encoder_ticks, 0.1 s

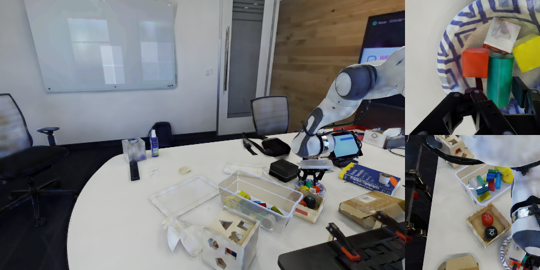R joints -9 62 -10 -92 0 151 15, 600 -223 29, -9 -13 -99, 50 85 -15, 43. Camera -151 621 662, 89 -29 -35, -30 -95 1
1944,2752,1933,1002,2048,3769,2223,43

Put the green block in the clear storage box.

1939,2759,1938,1003,2047,3788,2213,3
